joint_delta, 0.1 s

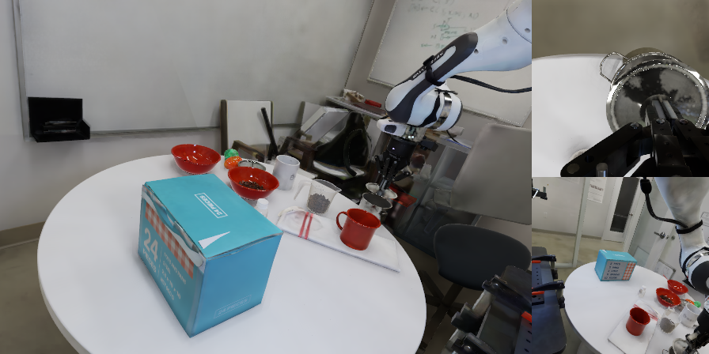R joints -36 56 -6 -84 7 140 -124, 539 -453 119, 0 1 -100, -99 17 0, 2. Camera 247 500 464, 57 -72 -41, -69 -68 23

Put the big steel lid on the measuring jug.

R505470494464496504501498
